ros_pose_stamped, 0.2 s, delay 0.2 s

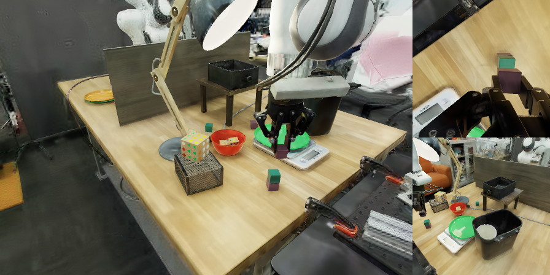R 317 123 123, -8 3 -100, 57 82 -2, 26. Camera 29 567 434, 69 -53 -49, -61 -79 -2
pose: {position: {x: 0.3172, y: 0.1230, z: 0.1234}, orientation: {x: -0.299, y: -0.953, z: -0.001, w: 0.040}}
gripper: {position: 0.0258}

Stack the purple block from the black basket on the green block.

pose: {position: {x: 0.3239, y: 0.1285, z: 0.1116}, orientation: {x: -0.302, y: -0.953, z: -0.009, w: 0.029}}
gripper: {position: 0.0000}
